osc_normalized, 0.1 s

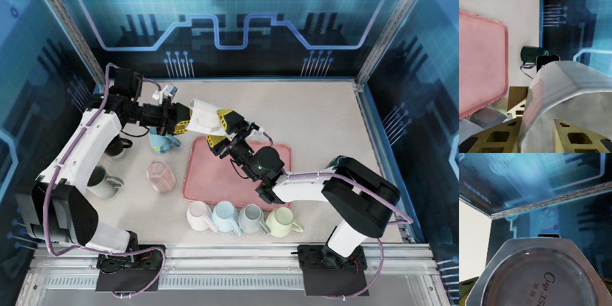R 310 45 284, 71 64 29, 0 42 -91, 76. L 311 108 280, 11 -90 -41, 0 -41 91, 21. Camera -115 0 850, 50 1 -87, 0 -100 -1

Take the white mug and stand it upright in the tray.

[-0.001, 0.002, -0.002, -0.008, -0.002, 0.003, -0.14, 0.000, 0.000, 0.000, -0.006, 0.009, 0.004, 1.00]
